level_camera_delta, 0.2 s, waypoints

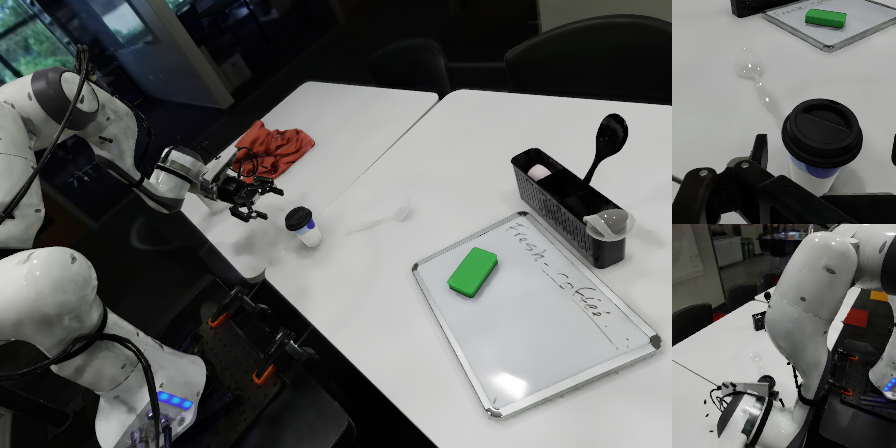R -433 544 799, 82 42 -40, -43 -2 -90, 89. Camera 684, -29 62 73, 91 42 0

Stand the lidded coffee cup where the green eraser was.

R488544503500504500499
